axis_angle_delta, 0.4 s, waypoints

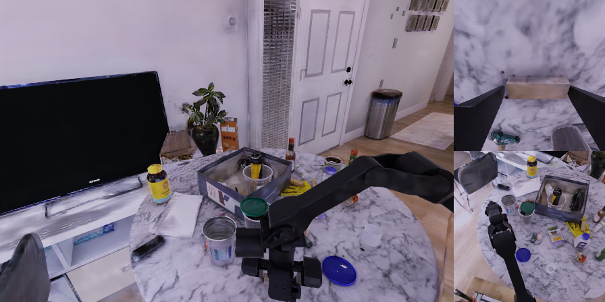R 366 263 16, 11 -18 -98, 85 53 0, 86. Camera 171 609 582, 66 -62 -43, -70 -71 -5

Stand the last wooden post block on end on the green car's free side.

position: 0.0 0.1 1.2; rotation: 0.70 0.24 0.67 0.4; gripper: 8.6
